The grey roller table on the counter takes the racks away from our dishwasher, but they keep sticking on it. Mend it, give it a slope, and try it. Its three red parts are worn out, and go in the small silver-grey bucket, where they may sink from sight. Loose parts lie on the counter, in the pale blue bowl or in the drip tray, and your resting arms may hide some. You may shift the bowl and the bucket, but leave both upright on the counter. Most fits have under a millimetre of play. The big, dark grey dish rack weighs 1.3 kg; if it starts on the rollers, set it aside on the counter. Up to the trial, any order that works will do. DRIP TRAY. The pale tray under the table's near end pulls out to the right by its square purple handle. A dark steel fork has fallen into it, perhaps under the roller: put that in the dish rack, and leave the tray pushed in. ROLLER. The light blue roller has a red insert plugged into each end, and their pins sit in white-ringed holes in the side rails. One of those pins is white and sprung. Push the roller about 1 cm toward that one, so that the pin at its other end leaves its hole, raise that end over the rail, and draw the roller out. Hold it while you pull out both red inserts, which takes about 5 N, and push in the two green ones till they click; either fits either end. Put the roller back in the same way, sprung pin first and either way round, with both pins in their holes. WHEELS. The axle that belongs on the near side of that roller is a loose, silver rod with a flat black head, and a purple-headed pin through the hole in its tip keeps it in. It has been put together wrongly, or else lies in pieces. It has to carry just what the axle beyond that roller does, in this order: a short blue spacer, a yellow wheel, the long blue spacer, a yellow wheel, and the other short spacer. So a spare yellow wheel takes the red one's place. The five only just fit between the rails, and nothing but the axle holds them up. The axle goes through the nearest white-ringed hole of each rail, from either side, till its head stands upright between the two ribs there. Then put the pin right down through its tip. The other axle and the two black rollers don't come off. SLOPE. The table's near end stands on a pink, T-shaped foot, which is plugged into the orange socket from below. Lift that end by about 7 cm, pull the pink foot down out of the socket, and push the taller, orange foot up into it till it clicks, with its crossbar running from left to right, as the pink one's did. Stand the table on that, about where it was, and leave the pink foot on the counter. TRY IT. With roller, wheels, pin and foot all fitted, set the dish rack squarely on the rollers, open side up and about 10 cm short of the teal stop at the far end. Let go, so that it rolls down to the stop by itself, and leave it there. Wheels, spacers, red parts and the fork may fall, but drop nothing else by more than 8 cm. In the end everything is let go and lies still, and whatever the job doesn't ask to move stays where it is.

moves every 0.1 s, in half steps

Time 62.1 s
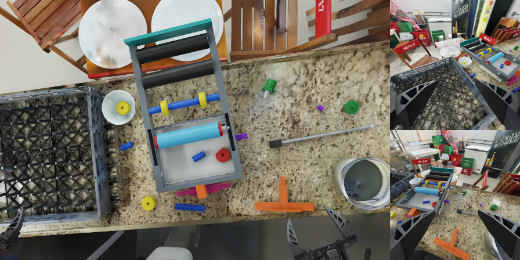C583 R549696198468557575592499540089e551692082 L346695199531557576593499463090e348689080

R505504508496512502460 L520500503498502502460
R509506517492522503460 L537500509496506504460
R512510533487538507460e508462505 L577500518491512507463e489466509
R519512543483554509471e506414502 L603502523489514509482e481454519
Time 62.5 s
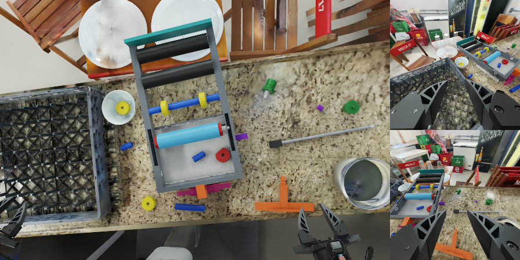C583 R552697203481560578598505520039e552688083 L356694202533560573591501458043e346685082

R525526544475564510484e505372514 L619510523485516511493
R529530548471574512494e502334534 L625506523485518513500
R530536550465582515500e501310566 L630502526487522513500e459422563
R534544551461588517500e503310602 L629506523485520513500e469396574
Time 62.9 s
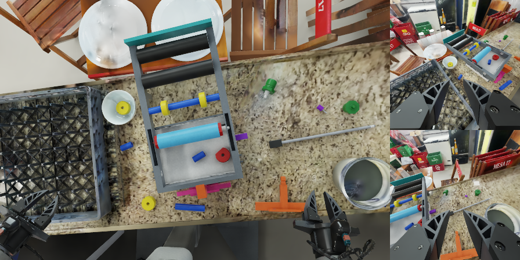C583 R557698212505567574597513481028e553666089 L381694207535569563586503448039e339674094

R534554553459592517500e512330637 L625512525483518513500
R532560552459592517500e522370664 L627514523483520513500
R526572554463584517500e541434681 L629516521481522513500e497388622
R522570560471568514500 L627518521481520513500e547350604
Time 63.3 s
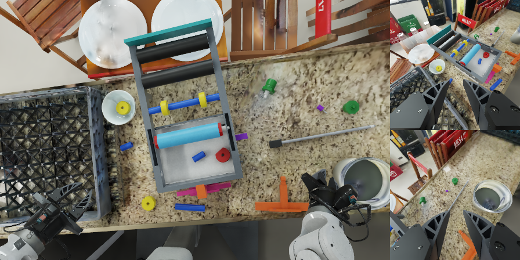C583 R565709222534584542566511426028e558647117 L406693212537576553578505438039e337653114

R524588562479556513500 L630520528481518513500e593324597
R517608567485550515500e534562645 L636528528479520517500e627328601
R522624554485536511500e511546619 L625546523481520519500
R519628547491526509500 L615554524485516515500
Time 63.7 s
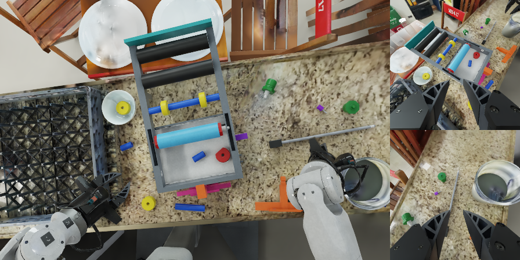C583 R570731234537590521538506408028e565658145 L432697218536585539569504428039e358625132

R523628540492522505500 L603572521485514511500
R523626540490520503500 L595586519487514511500e619460595
R519618536492520503500 L579604514489512511500e614476590
R516604533494518504500 L567614513491510509500
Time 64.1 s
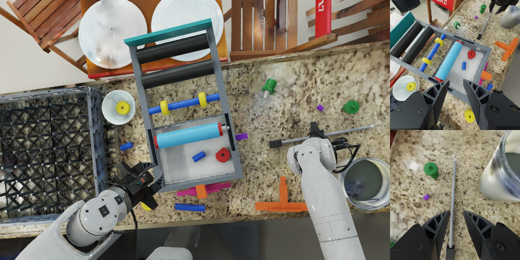C583 R574756242537592511524502403028e563666162 L451714222533589530562503422039e380618151

R510574525496512502500 L559618510489508507500
R507548517498508502500 L560620506489508507500
R501520510 L560620506491510507500
R500506504 L560620506492510505500e594546581
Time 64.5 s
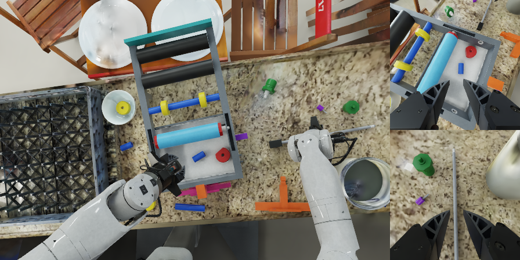C583 R576765244537593507518500402028e561673168 L463737225531592524557502418039e396623170

Re506522494 L554606506492508505500e587550568
Re509528493 L544596503493506508500
L534566504496504504500
L522546500
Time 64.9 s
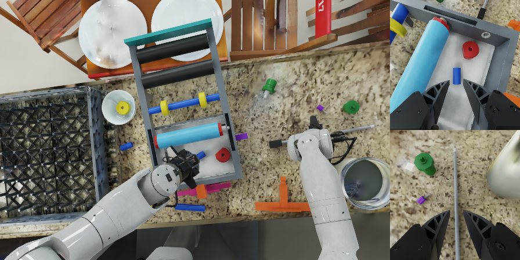C583 R575765245536593508519501402028e562676167 L471753226529594519554500416039e409632180

L510522503
L504508500
hold
hold
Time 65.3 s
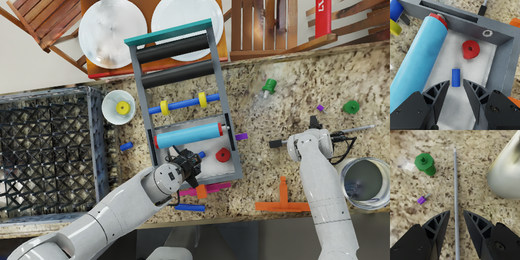C583 R576764245536593508519501402028e562676167 L472755226529594518554500416039e411633181

hold
hold
hold
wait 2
R504516500 L504512502
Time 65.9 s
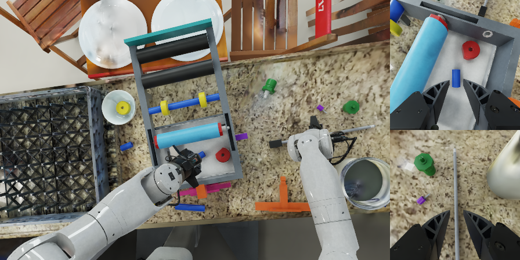C583 R576765245536593508519501402028e562677167 L472755226529594519554500416039e411634182

R506534500 L506524504500502500500
R506542500 L506538502
R506544500 L508544503498504500500
R506534500 L506538500
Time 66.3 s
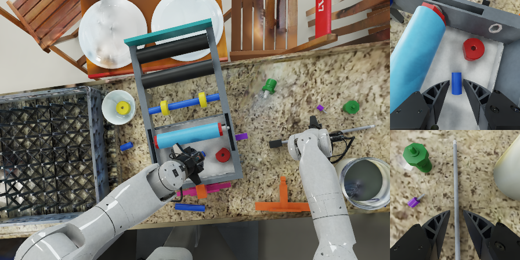C583 R577773245536593508519501402028e562679169 L474762227529594518553500415039e413638185

R504524498 L504530500
R500510500 L502516500e491516515
R498504500e502510500 L500506500e487508511
Re502510500
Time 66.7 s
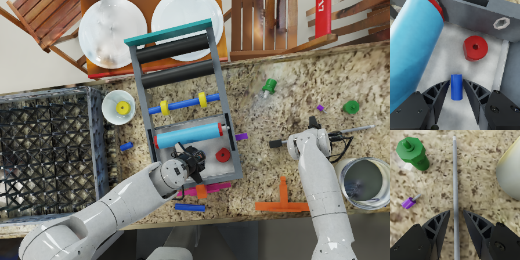C583 R578775245537593507519500402028e561680169 L475765228530594518552500415039e413641187

L496500496
L496500498
hold
hold
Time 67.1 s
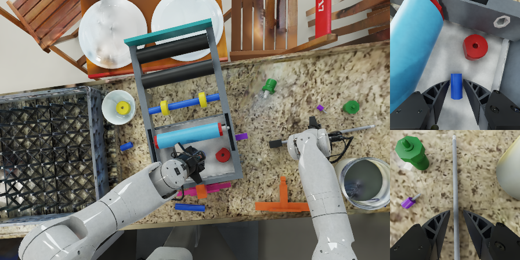C583 R578775245536593507519500402028e562681169 L475765227530594518552500415039e413641188

hold
hold
R500500502500500500472 L500500500500500500461
R500500502500500500472 L500500500500500500461
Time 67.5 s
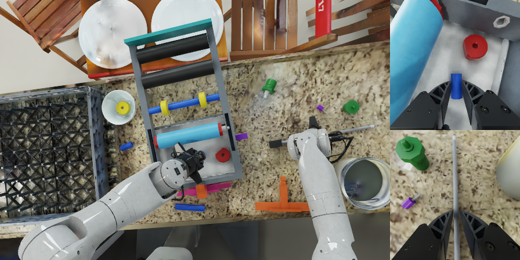C583 R578775245537593507519500402012e562681169 L475765227530594518552500415023e413641188

R500500502500500500485 L500500500500500500476
R498502502500500500491 L500500500500500500479
R498502502500500500491 L500500500500500500479
R500502500500500500491 L500500500500500500479
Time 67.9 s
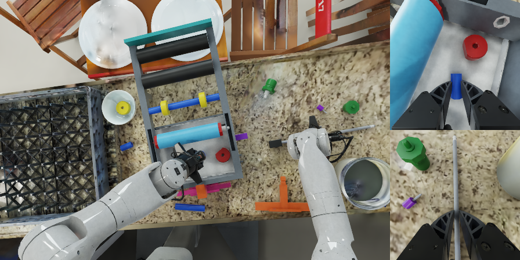C583 R578775245537593507519501402010e562681169 L475765227530594518552500415022e412641187

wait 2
R500486498 L496484498
R500468498 L494468496
R502446502 L517442493502510500490
R500436504 L539426491500522500490
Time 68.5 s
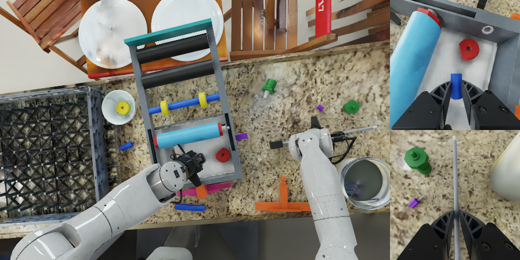C583 R578768245537593506518500402010e562679168 L476757225530594515547499412022e412637185

R500446504 L573430491502536498490
R500460504 L593444491502546498490
R502478502 L583484490502536498490
R500490504 L560516496502522498490
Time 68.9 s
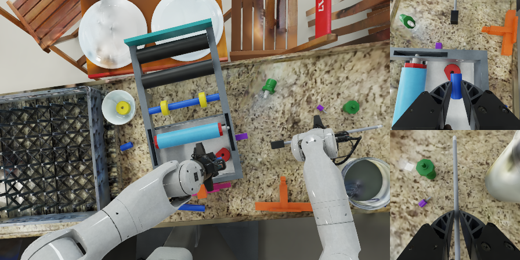C583 R577762245536593507518500402010e563677166 L491749224533594509523501403022e416638184

R500496500 L533532492498512500490e510538529
R502496500 L520530497e496534530
R502496500 L508520497
R502496502 L502508498
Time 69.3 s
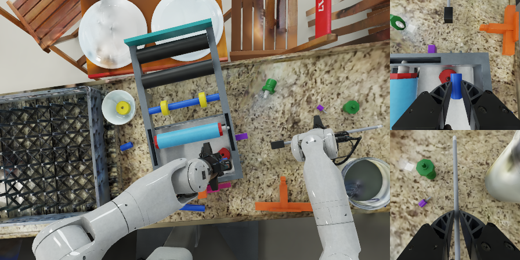C583 R577762245536593507518500402010e563677166 L495754224534594507520500402022e418643187

hold
hold
R500474500500494500491
R500452502500488500491
R498414504500478500491
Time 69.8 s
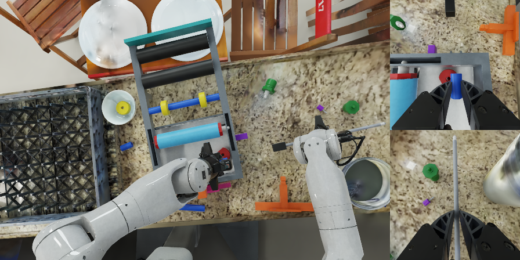C583 R578755245536593509525499403010e564675163 L495754224534594507520500402022e418643188

R498386502500468500491
R492384503500448498491
R486398497496430496491
R482430493494424494491
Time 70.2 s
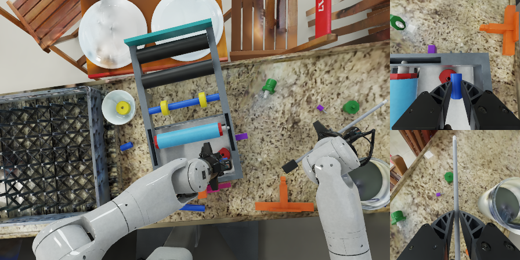C583 R576733245533592521564495423010e567673154 L495754224534594507520500402022e418643188

R482456493495422492491e513498457
R479480490493420491491e513504455
R483490489495420490491
R483498489497420490491
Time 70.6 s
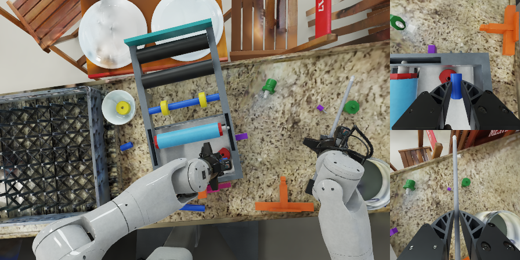C583 R571728244523591535595488471010e570673146 L495754224534594507520500402022e418643188

R483502487497420492491
R498500474495406484491e474386446
R507502456493390481491e470396440
R500508444491374479491e466402441
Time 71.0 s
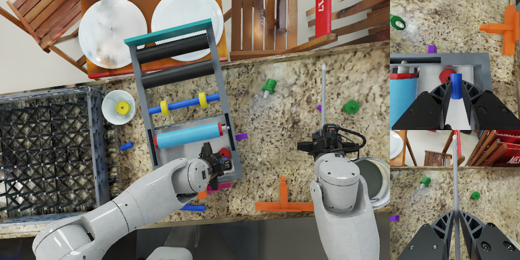C583 R567726250513587548598483504010e567661142 L495754224534594507520500402022e418643188

R497514432490360475491e466410447
R494522417488348471491e471430454
R495532403486344467491e483456463
R499542400488348465491e496486472
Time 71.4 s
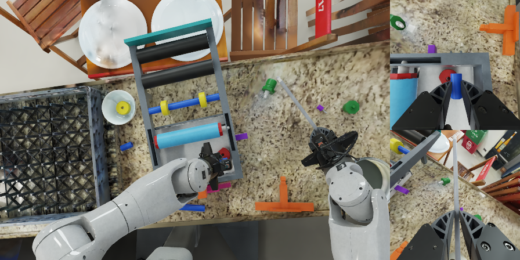C583 R563725248487582555570469564010e565654137 L495754224534594507520500402022e418643188

R504546412494366468491e509516487
R506546442508388476491
R500542472517406489491
R495558488514432497491
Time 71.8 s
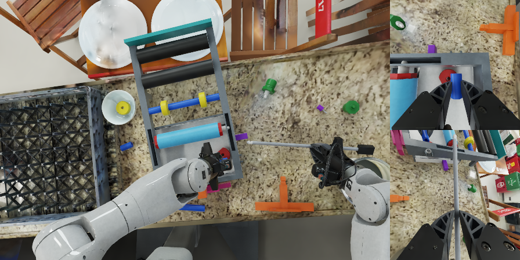C583 R562733239461583541501456590010e568661137 L495754224534594507520500402022e418643188

R492572493510450499491
R492580493504472500491
R494580496502490502491
R494564494500494502491
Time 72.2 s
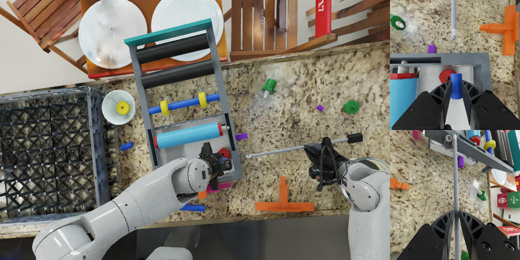C583 R561749238455582536484453587010e570671141 L495754224534594507520500402022e418643188

R496548494
R498522498
R498508498
hold
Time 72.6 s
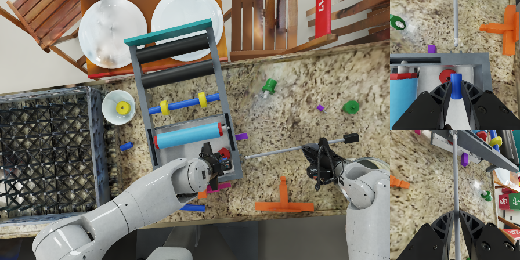C583 R561753237454582535483453587010e571674142 L495754224534594507520500402022e418643188

hold
R496502500
R494504500
R492504499
R492506497
R494506498
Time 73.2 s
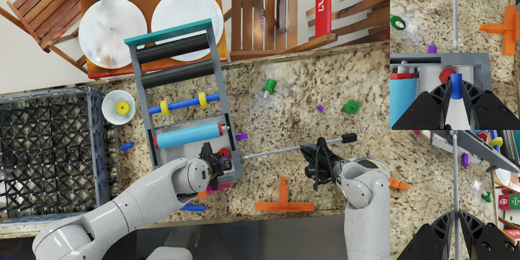C583 R560753237454582535483453587010e571674141 L495754224534594507520500402022e418643188

R496504500
R494502500
R492502497
R492502497
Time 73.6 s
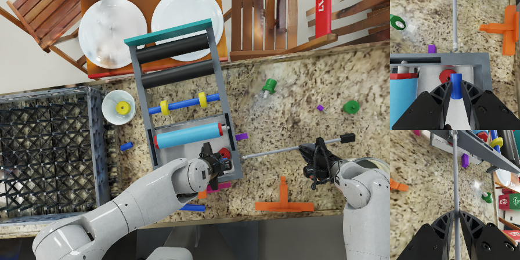C583 R559754237454582535483453587010e571674141 L495754224534594507520500402022e418643188

R492502497
R492502497
R494502500
R496502500
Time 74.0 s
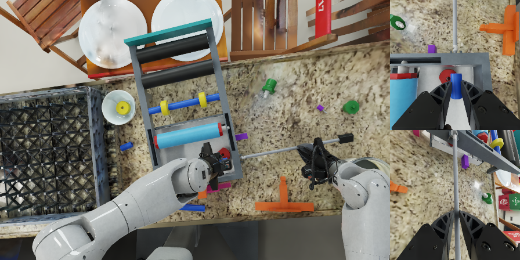C583 R557754237454582535483453587010e571674141 L495754224534594507520500402022e418643188

R494502498
R492502497
R492502497
R492500497
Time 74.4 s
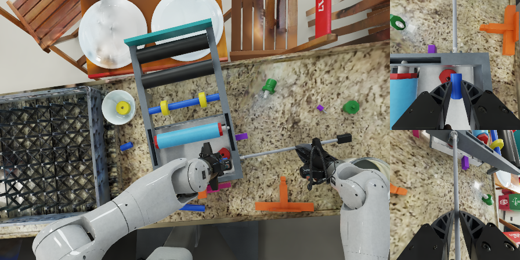C583 R556754237454581535483453587010e571674141 L495754224534594507520500402022e418643188

R496500498
R496500498
R494500498
R492500499
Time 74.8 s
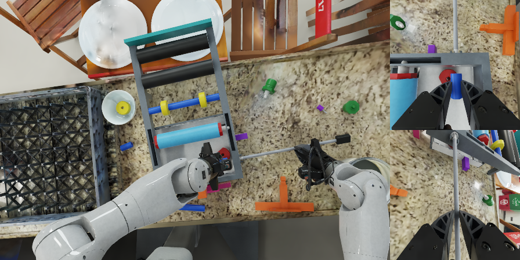C583 R555754236454582535483453587010e571673140 L495754224534594507520500402022e418643188

R492500499
R492498499
R496498500
R496500498
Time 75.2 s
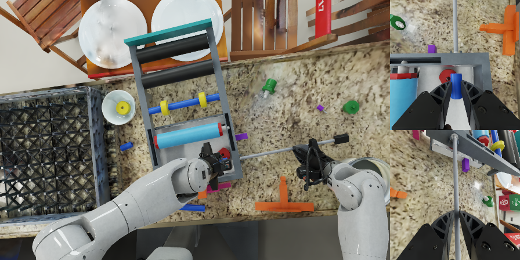C583 R554754236454582535483453587010e571673140 L495754224534594507520500402022e418643188

R494500498
R492500497
R492500499
R492500497
